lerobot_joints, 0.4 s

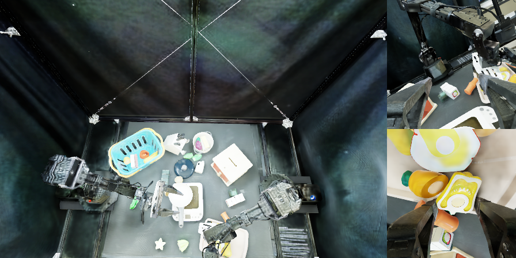R joints 26 25 8 1 76 -52, -159 -149 22, 14 -31 -94, 22 93 -28, 47. L joints -8 1 59 6 -67 20, -74 44 208, -23 -97 11, -91 18 -38, 65. Camera -173 6 1137, 44 -2 -90, 1 -100 3
{"right_j1.pos": 25.9, "right_j2.pos": 25.0, "right_j3.pos": 7.6, "right_j4.pos": 1.1, "right_j5.pos": 76.0, "right_j6.pos": -51.8, "right_grip.pos": 71, "left_j1.pos": -8.0, "left_j2.pos": 1.2, "left_j3.pos": 59.0, "left_j4.pos": 5.8, "left_j5.pos": -67.0, "left_j6.pos": 20.1, "left_grip.pos": 99}

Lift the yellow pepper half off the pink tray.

{"right_j1.pos": 26.5, "right_j2.pos": 20.5, "right_j3.pos": 6.4, "right_j4.pos": 0.0, "right_j5.pos": 81.4, "right_j6.pos": -50.7, "right_grip.pos": 60, "left_j1.pos": -8.0, "left_j2.pos": 1.2, "left_j3.pos": 59.0, "left_j4.pos": 5.8, "left_j5.pos": -67.0, "left_j6.pos": 20.1, "left_grip.pos": 99}
